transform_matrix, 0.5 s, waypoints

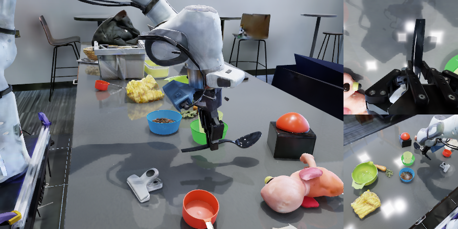R 558 -226 64, 15 -1 -99, 5 100 0, 20. Camera 265 -880 435, 25 89 -38, 96 -26 1
matrix: -0.988 0.050 0.145 0.558 0.049 0.999 -0.008 -0.226 -0.145 -0.001 -0.989 0.064; gripper: 0.020

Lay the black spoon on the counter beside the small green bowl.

matrix: -0.984 0.006 0.178 0.566 0.006 1.000 0.001 -0.232 -0.178 0.002 -0.984 0.023; gripper: 0.000
